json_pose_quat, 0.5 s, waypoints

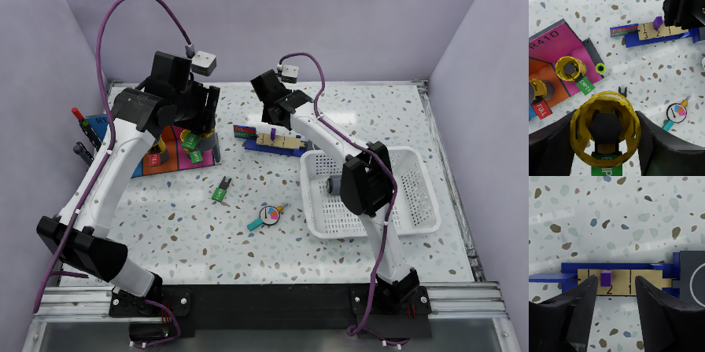R 503 -35 134, 72 -12 -68, -19 -98 -3, 38. L 362 161 303, 66 -25 -71, -34 -94 1, 56. Camera -165 19 967, 49 -1 -87, -1 -100 0
{"right": {"position": [0.503, -0.035, 0.134], "rotation": [0.026, 0.913, -0.093, 0.397], "gripper": 0.038}, "left": {"position": [0.362, 0.161, 0.303], "rotation": [0.070, 0.910, -0.159, 0.377], "gripper": 0.056}}

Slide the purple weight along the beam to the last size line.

{"right": {"position": [0.498, -0.017, 0.104], "rotation": [0.037, 0.915, -0.088, 0.393], "gripper": 0.037}, "left": {"position": [0.365, 0.224, 0.353], "rotation": [0.062, 0.902, -0.140, 0.403], "gripper": 0.042}}
